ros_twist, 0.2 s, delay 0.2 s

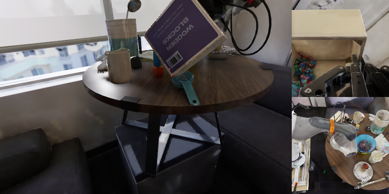R 507 188 183, 2 99 -14, 73 8 68, 6. Camera 209 485 181, 73 -49 -47, -58 -81 -6

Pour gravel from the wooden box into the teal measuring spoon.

twist: {linear: {x: 0.001, y: -0.002, z: 0.001}, angular: {x: 0.00, y: 0.00, z: 0.00}}
gripper: {position: 0.000}
